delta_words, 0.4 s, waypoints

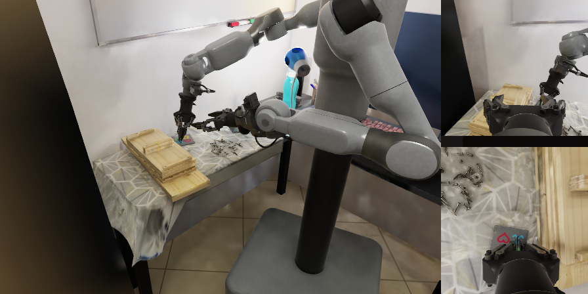R -168 662 1189, -21 96 -17, -81 -27 -52, 10. L -64 471 977, -76 29 58, 60 -3 80, 89. Camera 682, 0 51 86, 100 0 0

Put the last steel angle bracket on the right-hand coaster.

R right 2 up 11 tipaway 0 close 1
